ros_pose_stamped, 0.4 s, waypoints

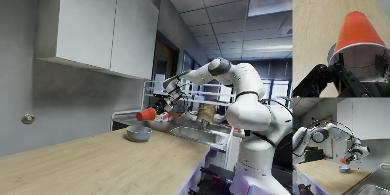R 600 -135 324, 11 86 -51, 99 -12 1, 57. Camera 84 736 496, 54 -84 -5, -83 -54 10
pose: {position: {x: 0.6002, y: -0.1348, z: 0.3238}, orientation: {x: -0.648, y: -0.577, z: -0.374, w: 0.327}}
gripper: {position: 0.0565}

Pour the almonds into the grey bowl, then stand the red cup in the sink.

pose: {position: {x: 0.5746, y: -0.1920, z: 0.3321}, orientation: {x: -0.666, y: -0.647, z: -0.266, w: 0.259}}
gripper: {position: 0.0571}
